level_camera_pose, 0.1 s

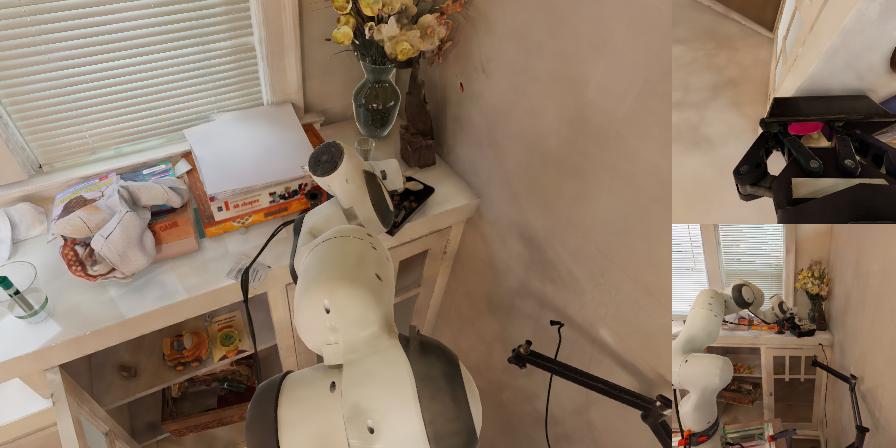R 118 714 726, 39 80 45, -75 0 66, 59. Camera 749, 0 72 69, 100 0 0
R530679432539580545425500566059

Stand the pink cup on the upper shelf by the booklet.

R530676432539580545424500566019
